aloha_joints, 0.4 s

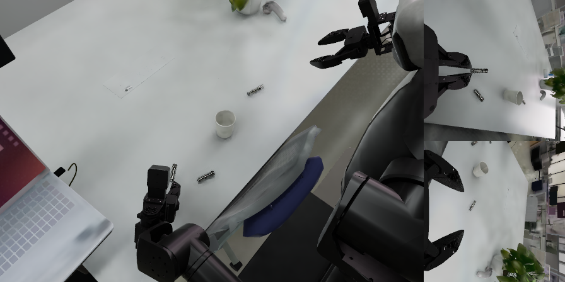R joints 20 -7 -27 -153 18 70 60, 370 -332 216, 76 23 -60, 28 -96 -2, 92. L joints 4 28 5 -103 -8 25 -63, 450 244 68, 44 -62 -65, -83 -55 -4, 10. Camera 100 469 936, 35 -41 -85, -76 -65 0
[0.078, 0.495, 0.087, -1.798, -0.146, 0.441, -1.096, 0.11, 0.344, -0.126, -0.476, -2.668, 0.319, 1.229, 1.053, 1.00]

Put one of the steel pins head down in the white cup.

[-0.051, 0.619, -0.178, -2.038, -0.385, 0.583, -1.162, 0.00, 0.344, -0.126, -0.476, -2.668, 0.319, 1.229, 1.053, 1.00]
